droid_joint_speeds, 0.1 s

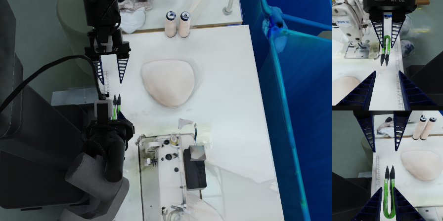R joints -26 -67 44 -127 -85 45 -133, 250 -51 162, 3 76 -65, 100 -4 0, 24. L joints -27 69 -46 -124 98 38 145, 249 38 183, 0 -82 -57, -100 0 0, 48. Camera 370 -319 1057, 3 28 -96, 100 -9 0

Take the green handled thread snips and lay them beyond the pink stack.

[-0.09, 0.11, 0.03, 0.07, -0.05, 0.07, -0.07, 1.00, -0.01, 0.00, -0.01, 0.00, 0.00, -0.01, 0.00, 0.55]
